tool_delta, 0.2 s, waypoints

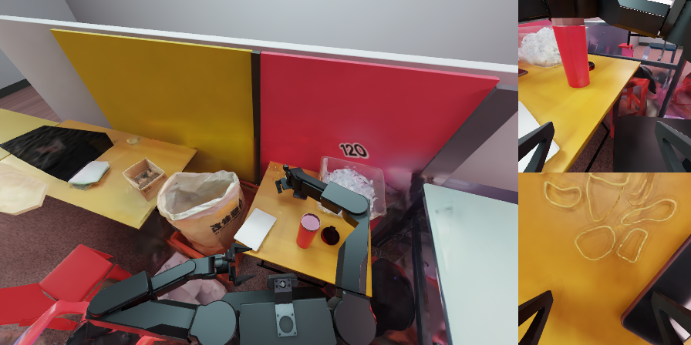R 146 918 680, -10 98 17, 96 5 26, 100. L -42 847 275, 98 12 16, 16 1 -99, 99. Camera 942, -1 75 66, 100 1 0

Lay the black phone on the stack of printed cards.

R484486516500495497501 L500500500500500500501
